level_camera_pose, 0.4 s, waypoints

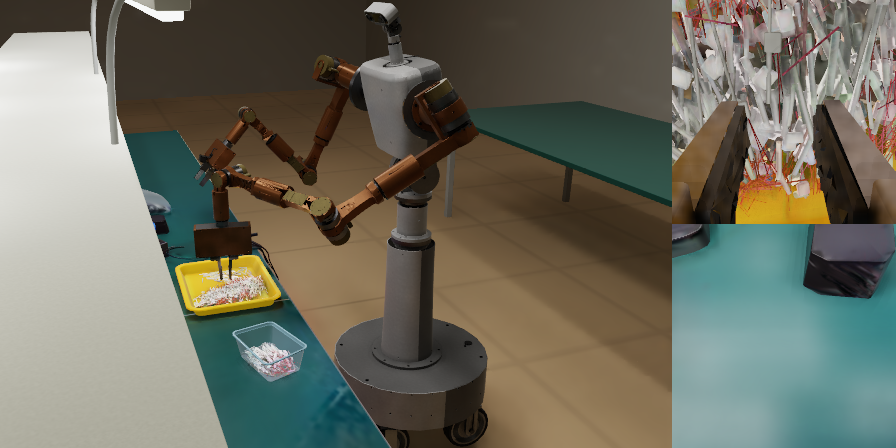R -479 685 2338, -62 75 -25, -37 2 93, 84. L -313 806 1788, 1 100 0, 99 -1 16, 17. Base. Camera 879, 0 34 94, 100 0 0
R380671835438575475463502593084 L422702697501600500599499516017 B500500500

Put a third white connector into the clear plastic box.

R380671835438575475464502593084 L421703700501600500599499514017 B500500499
